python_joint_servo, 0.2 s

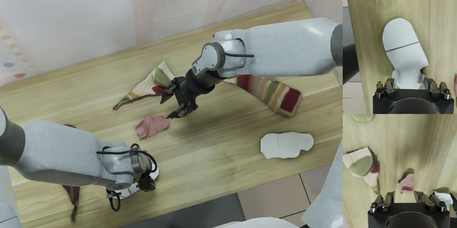R joints 45 51 -118 100 -118 5 26, 392 -76 102, -5 50 -87, -100 -10 0, 44. L joints -34 -80 118 -112 94 -24 10, 250 11 18, -5 -18 -98, 100 -4 -4, 61. Camera 143 -17 1210, 21 -6 -98, -28 -96 0
right.servo_j([0.785, 0.899, -2.060, 1.753, -2.064, 0.080, 0.445])
right.gripper.move(0.044)
left.servo_j([-0.586, -1.390, 2.065, -1.954, 1.649, -0.424, 0.176])
left.gripper.move(0.061)

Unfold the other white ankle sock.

right.servo_j([0.783, 0.901, -2.061, 1.759, -2.063, 0.082, 0.437])
right.gripper.move(0.038)
left.servo_j([-0.586, -1.390, 2.063, -1.952, 1.649, -0.423, 0.178])
left.gripper.move(0.059)
